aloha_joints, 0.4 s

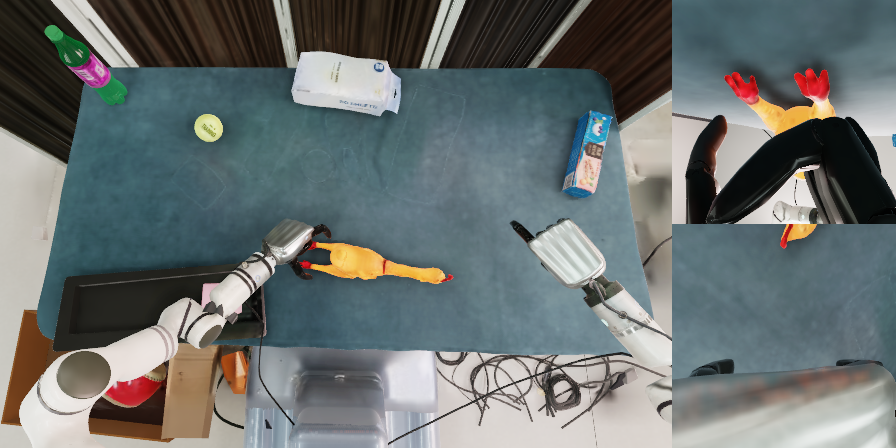R joints 27 -64 7 -67 -109 65 -3, 443 -371 167, 23 21 -95, 71 63 31, 94, tips -22 71 138, -29 152 142, -31 76 88, -43 82 70, -59 83 59. L joints -60 -94 -6 -67 69 31 -18, 444 51 34, -35 -74 -57, 91 -42 -1, 94, tips 31 71 135, 46 153 141, 41 79 87, 54 82 72, 65 80 56. Camera 300 -8 899, 25 2 -97, -1 -100 -2
[-1.047, -1.636, -0.098, -1.163, 1.197, 0.540, -0.316, 0.90, 0.031, 0.071, 0.135, 0.046, 0.153, 0.141, 0.041, 0.079, 0.087, 0.054, 0.082, 0.072, 0.065, 0.080, 0.056, 0.465, -1.113, 0.126, -1.168, -1.905, 1.130, -0.046, 0.89, -0.022, 0.071, 0.138, -0.029, 0.152, 0.142, -0.031, 0.076, 0.088, -0.043, 0.082, 0.070, -0.059, 0.083, 0.059]

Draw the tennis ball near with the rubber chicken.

[-1.041, -1.687, -0.091, -1.099, 1.233, 0.543, -0.350, 0.88, 0.031, 0.071, 0.135, 0.046, 0.153, 0.141, 0.041, 0.079, 0.087, 0.054, 0.082, 0.072, 0.065, 0.080, 0.056, 0.465, -1.112, 0.126, -1.168, -1.905, 1.130, -0.046, 0.95, -0.022, 0.071, 0.137, -0.029, 0.152, 0.142, -0.031, 0.076, 0.088, -0.043, 0.082, 0.070, -0.059, 0.083, 0.059]
